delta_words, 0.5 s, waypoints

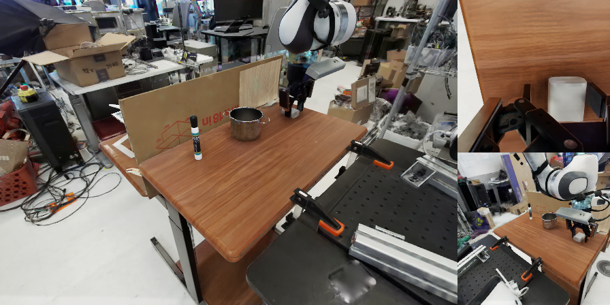R 217 332 703, 4 100 3, -77 4 -63, 62. Camera 347, -1 58 82, 100 2 0

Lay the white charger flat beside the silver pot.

R left 18 up 100 near 34 tipnear 2 ccw 1 tipleft 2 open 25
